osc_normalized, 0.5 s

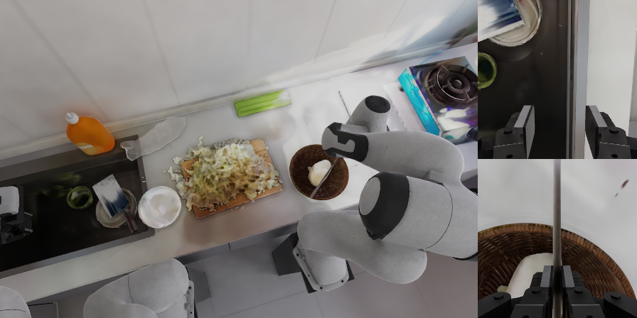R 281 -460 328, -2 1 -100, -80 -60 2, 6. L 270 560 520, 0 0 -100, -100 0 0, 36. Camera -44 32 1372, 36 -11 -93, -28 -96 0

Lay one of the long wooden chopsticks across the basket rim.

[0.002, 0.127, -0.104, 0.000, 0.004, -0.032, 0.99, 0.000, 0.000, 0.000, 0.000, 0.000, 0.000, 0.14]
